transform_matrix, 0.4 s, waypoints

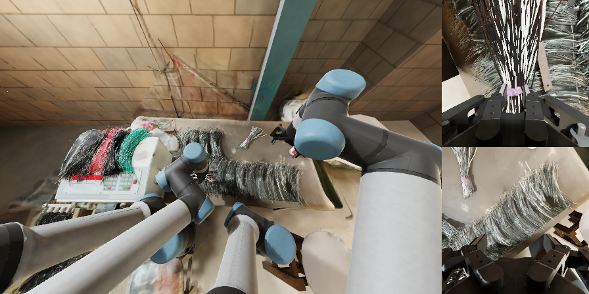R 329 -251 350, 1 -3 -100, -68 -73 1, 85. L 289 102 113, 0 0 -100, 94 -33 0, 22. Camera 79 7 795, 50 0 -86, 0 -100 0
right matrix: 0.731 -0.682 0.014 0.329 -0.682 -0.731 -0.025 -0.251 0.028 0.009 -1.000 0.350; gripper: 0.085
left matrix: 0.330 0.944 0.003 0.289 0.944 -0.330 -0.001 0.102 0.000 0.004 -1.000 0.113; gripper: 0.022

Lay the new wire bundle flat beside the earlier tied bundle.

right matrix: 0.732 -0.681 0.014 0.329 -0.681 -0.732 -0.025 -0.251 0.027 0.009 -1.000 0.350
left matrix: 0.723 0.690 -0.004 0.380 0.690 -0.723 0.001 0.028 -0.002 -0.003 -1.000 0.136; gripper: 0.000
